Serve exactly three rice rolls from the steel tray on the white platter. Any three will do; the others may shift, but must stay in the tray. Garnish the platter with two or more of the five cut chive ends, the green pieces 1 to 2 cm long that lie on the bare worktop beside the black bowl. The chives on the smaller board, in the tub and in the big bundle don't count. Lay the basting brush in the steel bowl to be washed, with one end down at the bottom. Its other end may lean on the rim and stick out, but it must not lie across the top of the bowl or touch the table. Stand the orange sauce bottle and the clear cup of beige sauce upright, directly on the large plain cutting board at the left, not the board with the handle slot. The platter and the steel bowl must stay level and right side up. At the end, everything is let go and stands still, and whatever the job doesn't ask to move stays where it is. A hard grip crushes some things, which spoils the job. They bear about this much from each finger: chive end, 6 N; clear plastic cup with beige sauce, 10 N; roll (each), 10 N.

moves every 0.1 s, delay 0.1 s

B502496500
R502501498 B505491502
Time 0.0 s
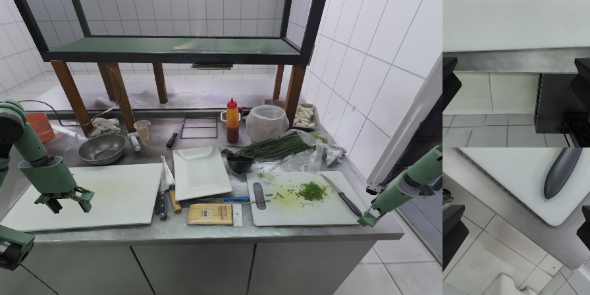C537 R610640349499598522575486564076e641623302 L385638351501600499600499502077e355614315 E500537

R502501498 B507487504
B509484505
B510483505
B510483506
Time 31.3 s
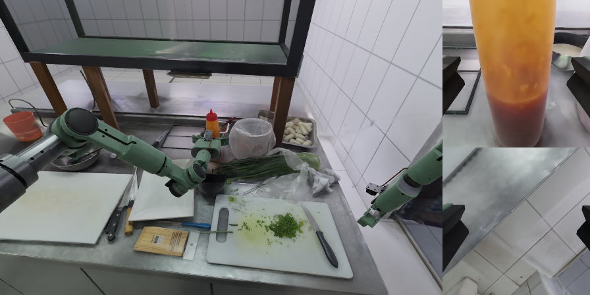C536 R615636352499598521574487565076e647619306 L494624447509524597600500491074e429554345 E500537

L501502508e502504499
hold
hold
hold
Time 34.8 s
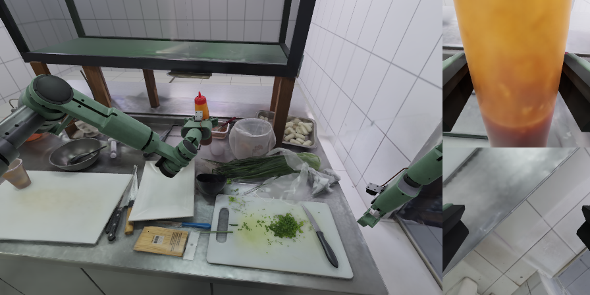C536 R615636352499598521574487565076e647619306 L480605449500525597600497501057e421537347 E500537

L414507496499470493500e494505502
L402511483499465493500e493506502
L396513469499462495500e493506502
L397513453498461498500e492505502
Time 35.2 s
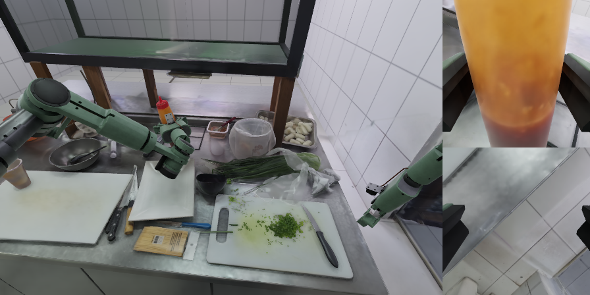C536 R615636352499598521574487565076e647619306 L441609443457528586587487547057e419539347 E500537

L405510439497462500500e491505502
L418506430496464502500e491505502
L433502427495467505500e493506501
L448497431495472506500e494506501
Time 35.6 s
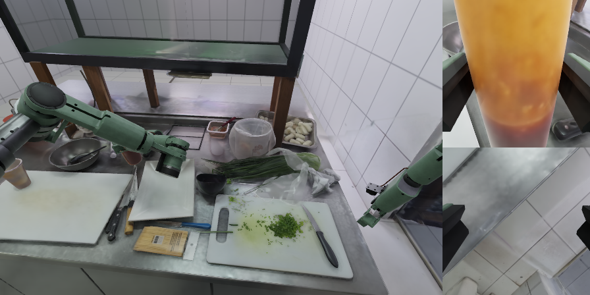C536 R615636352499598521574487565076e647619306 L402612415418530548548491587057e415541348 E500537

L463494441495477506500e495504501
L476493456496483505500e497503501
L488495474498491503500e498502500
L496498491499497501500e499501500
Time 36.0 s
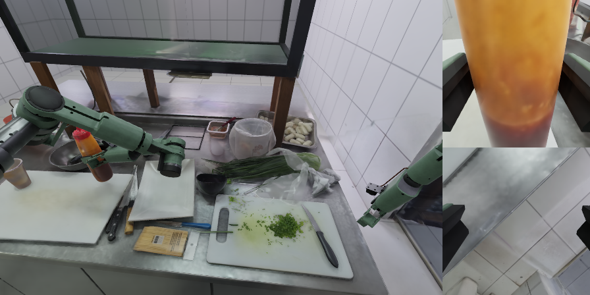C536 R615636352499598521574487565076e647619306 L388609393405525519519499598057e414543348 E500537

hold
hold
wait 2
L499513500e503510500
L499537500e508529499
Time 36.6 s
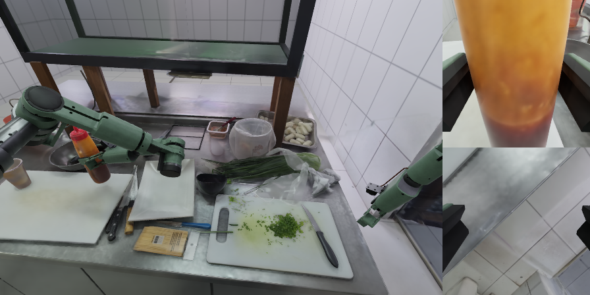C536 R615636352499598521574487565076e647619306 L387610392405525517518500598057e414544348 E500537

L500542500e509532498
L500521499e505517499
L500504500
hold
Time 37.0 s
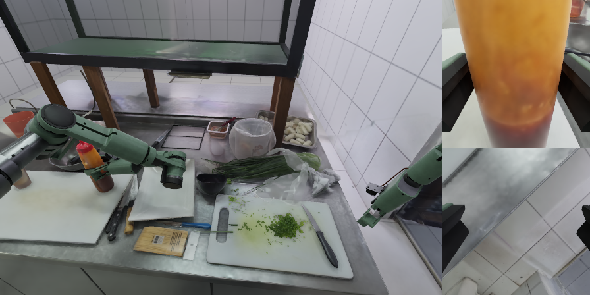C536 R615636352499598521574487565076e647619306 L387621391405525517518500598057e416553348 E500537

hold
hold
L500500500500500500518
L500500500500500500518
L500500500500500500514
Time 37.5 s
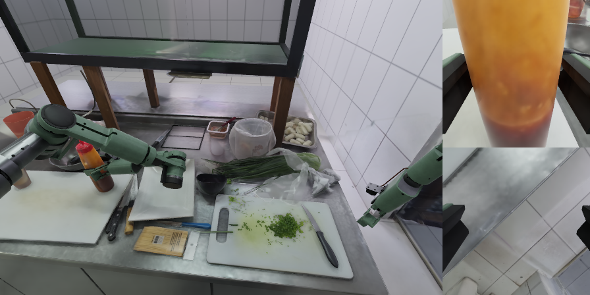C536 R615636352499598521574487565076e647619306 L387621392405525517518500598066e416553348 E500537

hold
hold
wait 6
L521491497e516498497
L560475490e547493490
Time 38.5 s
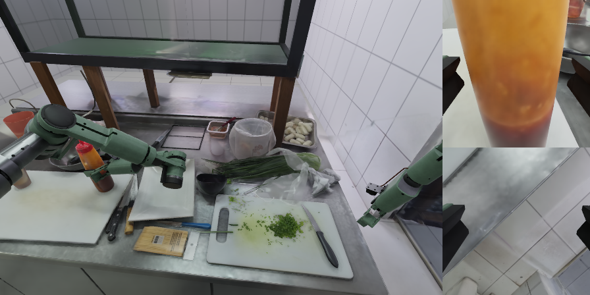C536 R615636352499598521574487566076e647619306 L389620391405525517517500598074e418552347 E500537

L566474486e552492487
L534488492e526496492
L507497499
hold
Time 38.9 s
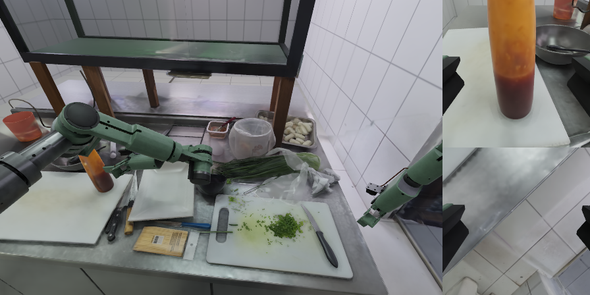C536 R615636352499598521574487565076e647619306 L408613388405525518518499598074e432550344 E500537

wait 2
L507499489e504497499
L520494468e510489496
L521491465e511487496
L510494484e505493498
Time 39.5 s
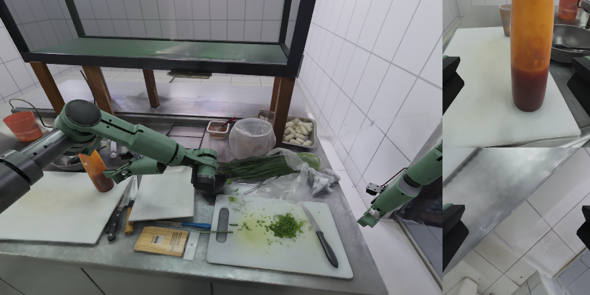C536 R615636352499598521574487565076e647619306 L412611380405525517518499598074e433548343 E500537

L502498497
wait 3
B500500506
B499500512
B498499516
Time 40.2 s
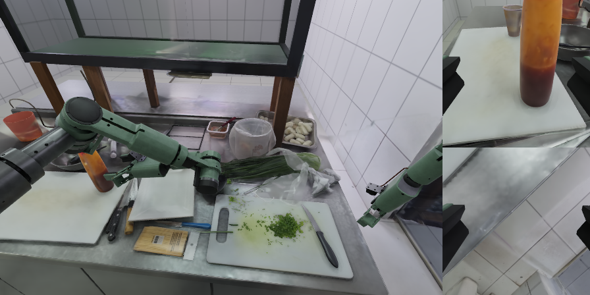C536 R615636352499598521574487566076e647619306 L414610377405525517518500598074e434547343 E500537

B497499519
B496498521
B496498521
B495498522
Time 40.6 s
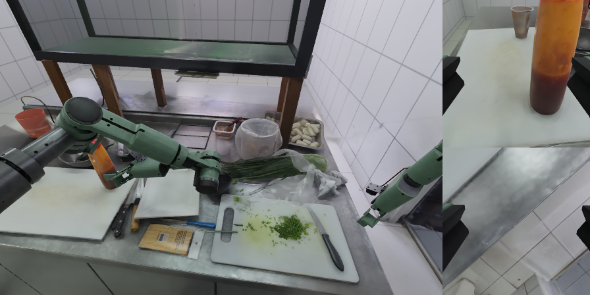C537 R610639353499598521574487566076e642622307 L408613377405525517517500598074e429550343 E500537

B495498522
B495498522
B495498522
B495498522
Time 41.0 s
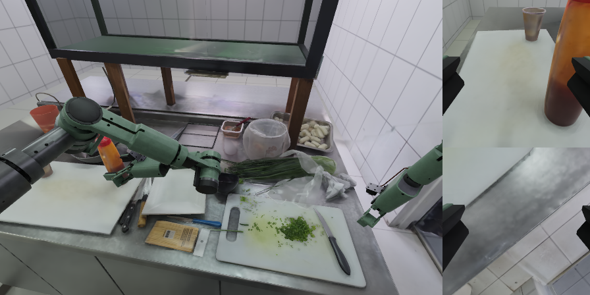C537 R610639353499598521574487566076e642622307 L408613377405525517517500598074e430550343 E500537

B495497522
B495497522
B495497522
B495498522
